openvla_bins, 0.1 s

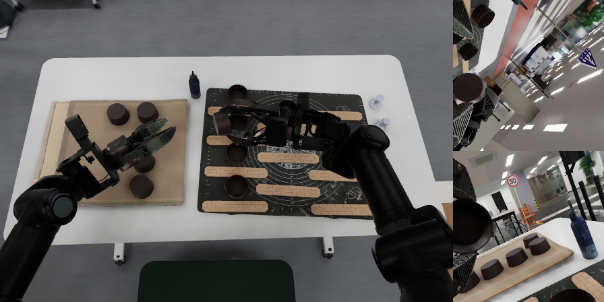R -12 -73 774, -96 -12 26, 9 73 68, 62. L -126 -69 756, 83 -53 18, 38 30 -88, 79. Camera 854, 2 -38 -93

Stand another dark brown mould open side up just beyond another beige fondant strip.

137 129 133 135 139 120 138 119 125 133 127 117 133 219
